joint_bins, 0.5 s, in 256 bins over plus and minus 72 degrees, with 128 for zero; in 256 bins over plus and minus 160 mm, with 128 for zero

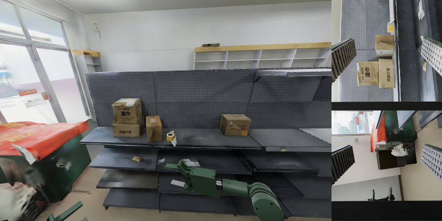R joints 108 -114 67 112 26 -77 -121, 485 1 155, 45 85 -29, -14 -26 -96, 85. L joints -26 -83 77 -134 58 -41 24, 363 335 109, 82 -57 -7, -6 4 -100, 85. Torso joints 353. Base. Head 0 23. Camera 97 1 633, 93 1 -37, 1 -100 -2

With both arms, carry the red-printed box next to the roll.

128 128 128 128 128 128 128 255 128 128 128 128 128 128 128 255 128 148 123 128 128 128
